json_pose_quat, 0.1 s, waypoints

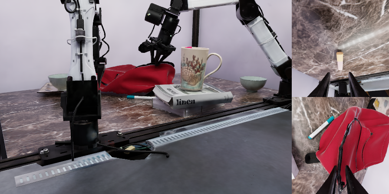R 359 -26 139, 34 19 -92, 91 16 37, 22. L 293 276 89, -18 9 -98, -44 -90 -1, 43. Camera -552 563 269, 83 -49 -25, -51 -86 -1
{"right": {"position": [0.359, -0.026, 0.139], "rotation": [0.075, 0.621, 0.758, 0.185], "gripper": 0.022}, "left": {"position": [0.293, 0.276, 0.089], "rotation": [0.026, -0.969, 0.226, 0.098], "gripper": 0.043}}

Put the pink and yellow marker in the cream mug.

{"right": {"position": [0.356, -0.028, 0.130], "rotation": [0.072, 0.619, 0.763, 0.171], "gripper": 0.000}, "left": {"position": [0.289, 0.278, 0.054], "rotation": [0.038, -0.959, 0.225, 0.171], "gripper": 0.044}}
